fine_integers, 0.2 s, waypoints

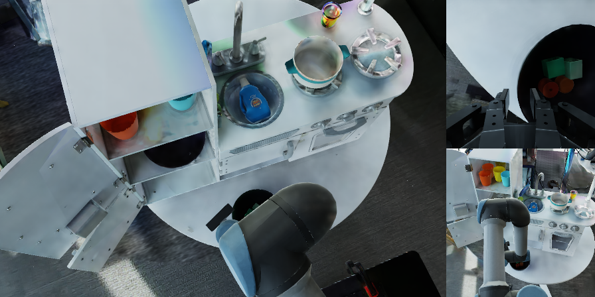R 450 226 -364, 6 -17 -98, 38 -91 18, 27. Camera 311 338 1119, 27 -10 -96, -35 -94 0
44964,22627,-36411,29074,5797,445,2734

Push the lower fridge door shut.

45076,22896,-34802,29134,5797,557,2046
